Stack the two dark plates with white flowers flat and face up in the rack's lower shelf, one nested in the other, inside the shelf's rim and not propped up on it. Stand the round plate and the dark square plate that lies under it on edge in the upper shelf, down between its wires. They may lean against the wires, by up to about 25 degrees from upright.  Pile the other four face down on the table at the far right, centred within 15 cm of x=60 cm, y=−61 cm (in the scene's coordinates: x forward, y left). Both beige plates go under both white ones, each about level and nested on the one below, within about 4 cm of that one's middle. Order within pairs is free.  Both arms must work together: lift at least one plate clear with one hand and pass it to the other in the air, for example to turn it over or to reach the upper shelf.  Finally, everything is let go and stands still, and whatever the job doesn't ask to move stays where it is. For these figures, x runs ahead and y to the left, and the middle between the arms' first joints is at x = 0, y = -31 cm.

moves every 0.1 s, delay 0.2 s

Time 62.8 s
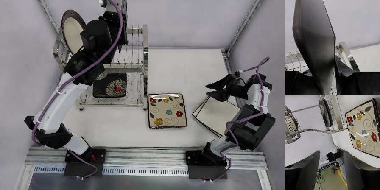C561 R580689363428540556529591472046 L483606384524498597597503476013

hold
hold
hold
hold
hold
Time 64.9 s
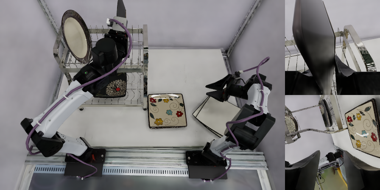C561 R580689363428541556530591472046 L481628385520504598598505480013

L497505501501498497490
L497505500
L497506500
L498508499
L498508499
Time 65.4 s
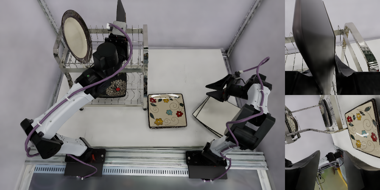C561 R580689363428541556530591472046 L481629385519502598598503481013

L499506500
L499504500
L499503500
L500503500
L499503500
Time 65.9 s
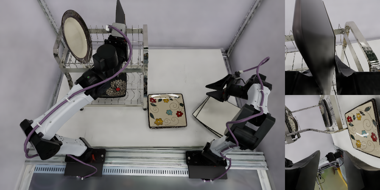C561 R580689363428541556530591472046 L481630385518502598598502482013

L500503500
L500503500
L500503500
L499503501
L499503501
L499502501
L500502500
L500502500499500501530
L500502500499500501530
L500503500499500501527
L503515502495501505500
L504520505494500506500
L504520504494500506500
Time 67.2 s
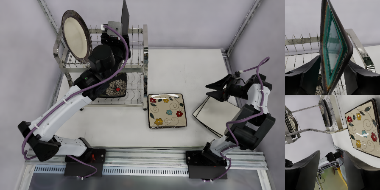C561 R580689363428541556530591472046 L480625384518496598598498482042

L504520504494500506500
L504520504494500506500
L503518504494500506500
L495514490495498505500
L488509476497495504500
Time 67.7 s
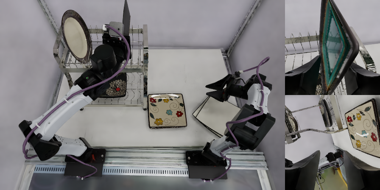C561 R580689363428541556530591472046 L482630385519501598598501481042

L483503462499494502500
L477499454500494501500
L476494452502495500500
L481495453502497501500
L495507456503501508500
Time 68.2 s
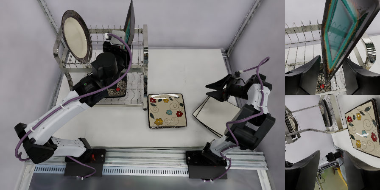C561 R580689363428541556530591472046 L477629371516502599599503484043

L506518459503505516500
L523536463503510522500
L533543468504512524500
L540550472504512523500
L543551475504512521500
